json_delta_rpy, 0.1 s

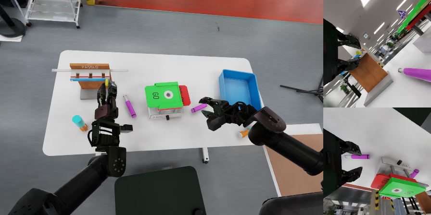R 479 -204 69, 52 27 -81, 75 30 58, 47. L 582 253 188, 100 -5 0, 4 71 -70, 35. Camera 176 188 850, 37 -21 -91, -16 -97 16

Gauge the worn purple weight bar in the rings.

{"right": {"position": {"x": 0.6, "y": -2.1, "z": -1.7}, "rotation": {"roll": -1.5, "pitch": 3.9, "yaw": -0.4}, "grip": 0.51}, "left": {"grip": 0.38}}
